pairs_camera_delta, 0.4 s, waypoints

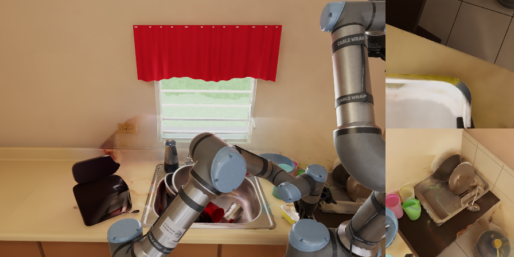R 644 -214 906, 38 58 72, 75 26 -61, 87. L 494 416 1137, 7 81 58, 35 53 -77, 4. Camera 875, 0 -92 -40

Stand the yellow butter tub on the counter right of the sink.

R: position x=+0 y=+0 z=+0 rotation rx=-0.1 ry=+0.1 rz=+0.0 grip=+1 | L: position x=-1 y=-1 z=+1 rotation rx=+0.0 ry=+0.3 rz=+0.2 grip=+31
